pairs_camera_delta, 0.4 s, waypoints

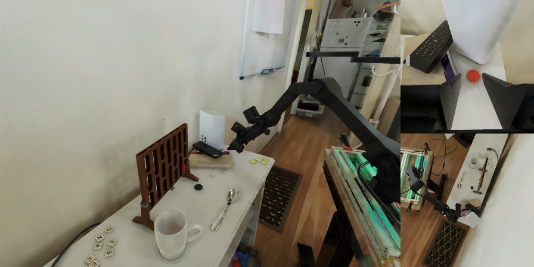R 152 67 977, -66 51 55, 41 -36 84, 39. Camera 502, 1 -91 -41

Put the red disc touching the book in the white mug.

position x=-9 y=+19 z=+20 rotation rx=-0.4 ry=+0.3 rz=+0.0 grip=+1
